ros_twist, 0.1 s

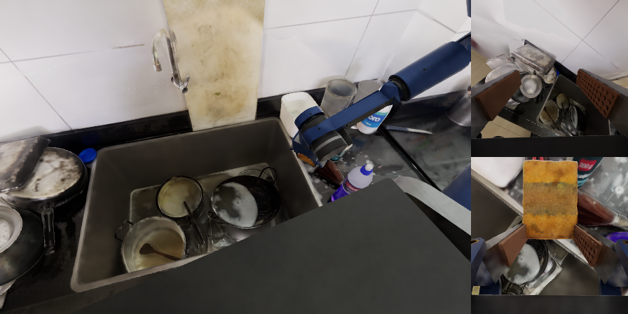R 345 -426 81, 18 -37 -91, -89 -46 1, 60. L 328 520 484, 80 -2 -60, 27 -88 40, 75. Base. Head -21 55. Camera 17 -23 730, 54 -21 -81, -38 -93 -1

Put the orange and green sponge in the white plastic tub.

right_twist: {linear: {x: 0.002, y: 0.002, z: 0.045}, angular: {x: 0.00, y: 0.00, z: 0.00}}
right_gripper: {position: 0.054}
left_twist: {linear: {x: 0.000, y: 0.000, z: 0.000}, angular: {x: 0.00, y: 0.00, z: 0.00}}
left_gripper: {position: 0.075}
cmd_vel: {linear: {x: 0.000, y: 0.000}, angular: {z: 0.00}}
head: {pan: 0.00, tilt: 0.00}
